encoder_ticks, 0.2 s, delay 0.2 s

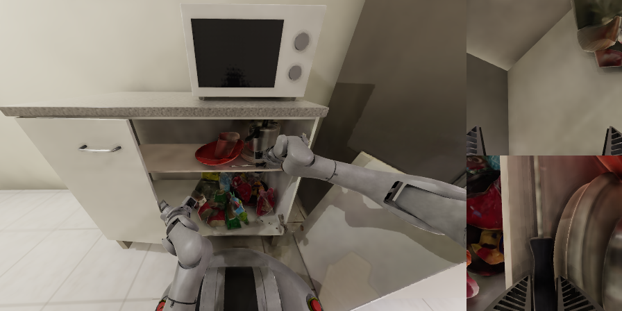R joints 8 -50 -68 -123 -37 -67 65, 664 -169 388, 71 0 -70, 70 0 71, 24. L joints 70 -8 18 -127 92 64 -36, 472 324 239, 67 48 -57, -15 -67 -73, 119. Base. Camera 38 24 813, 86 -1 -51, -1 -100 0
2137,1477,1275,643,1623,1290,2784,24,2845,1957,2256,608,3099,2773,1635,119,0,0,2048

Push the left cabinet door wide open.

2157,1469,1256,635,1650,1281,2766,35,2953,1967,2263,522,3077,2745,1673,119,0,0,2048
